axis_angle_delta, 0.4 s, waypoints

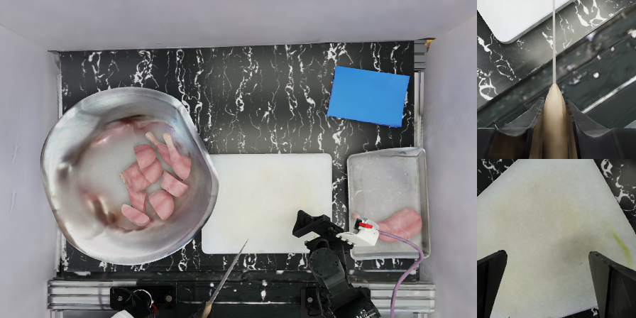R 279 -198 143, 67 -13 -73, -49 -81 -31, 87. L 27 91 105, 65 -41 -64, -54 -84 -1, 20. Camera 455 0 852, -2 1 -100, 0 -100 -1

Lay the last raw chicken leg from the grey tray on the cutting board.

right position: -3.9 -17.7 -3.5; rotation: -0.26 0.44 -0.86 27.3; gripper: 8.8
left position: 0.0 0.0 0.0; rotation: -0.32 -0.94 0.14 0.1; gripper: 0.0
